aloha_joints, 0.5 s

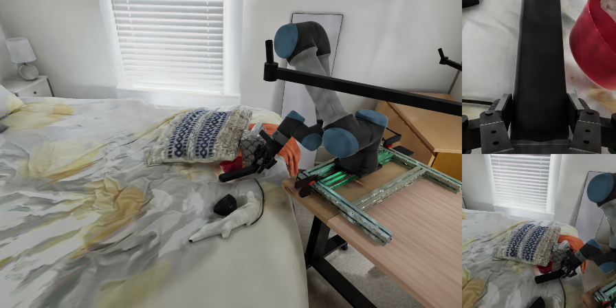R joints -176 -44 153 -212 -54 284, 296 303 41, 13 61 -78, 99 -12 7, 46. Camera -539 966 800, 71 -45 -54, -53 -85 0
[-3.072, -0.759, 2.676, -3.705, -0.935, 4.953, 0.55]

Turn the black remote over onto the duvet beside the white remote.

[-3.016, -1.594, 2.545, -2.744, -1.023, 5.063, 0.08]
